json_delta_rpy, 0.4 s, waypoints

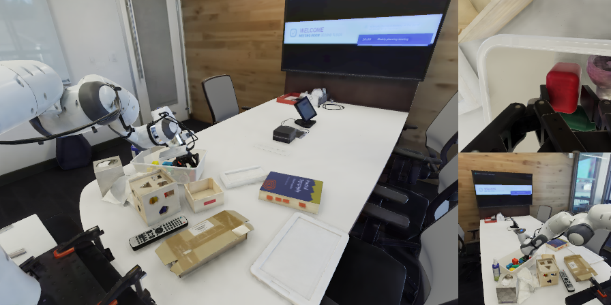R 724 269 41, 20 -28 -94, -46 82 -34, 39. Camera 79 -489 643, 69 57 -45, 63 -78 -2

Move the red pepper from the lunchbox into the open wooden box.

{"arm": {"position": {"x": -0.9, "y": -0.2, "z": 0.4}, "rotation": {"roll": 0.2, "pitch": 0.0, "yaw": 0.5}, "grip": 0.44}}
